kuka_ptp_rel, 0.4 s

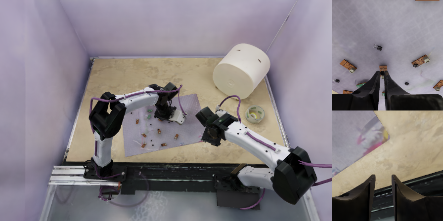R joints 41 72 47 -54 17 59, 172 -179 79, 31 -10 -95, -33 -94 -1, 26. L joints -40 115 83 -51 12 70, 295 56 33, -6 -23 -97, -94 34 -2, 5. Camera -139 -23 915, 48 7 -87, 8 -100 -3

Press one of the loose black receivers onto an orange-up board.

R: GRIP(25.7)
L: PTP_REL {A1 0.01, A2 0.44, A3 -0.40, A4 -0.01, A5 0.01, A6 0.00}
L: GRIP(0.0)
